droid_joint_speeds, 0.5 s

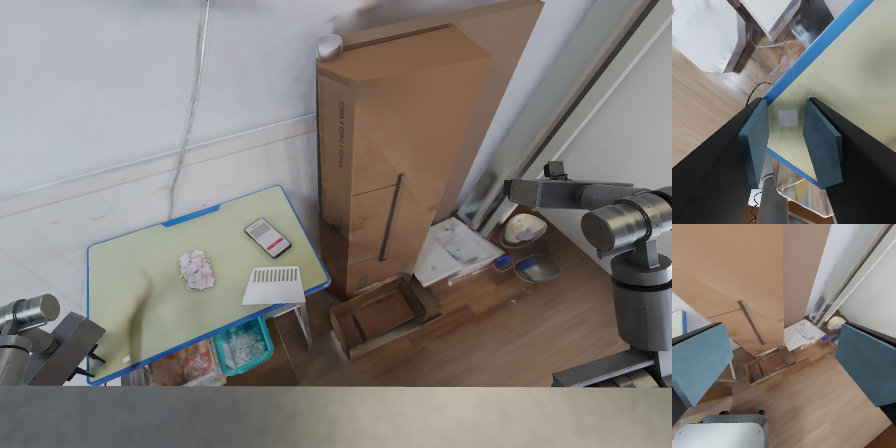R joints 129 -88 70 104 -1 -93 -159, 542 -399 374, 76 0 -65, -2 -100 -2, 82. L joints -93 -80 72 -76 -9 83 -51, 282 605 15, -1 0 -100, 94 -33 0, 26. Torso joints 111. Base. Camera 73 0 851, 62 0 -79, 0 -100 0

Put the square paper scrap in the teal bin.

[0.00, 0.00, 0.00, 0.00, 0.00, 0.00, 0.00, 0.00, 0.00, 0.00, 0.00, 0.03, 0.00, -0.02, 0.01, 0.68, 0.000, 0.000, 0.000, 0.002]
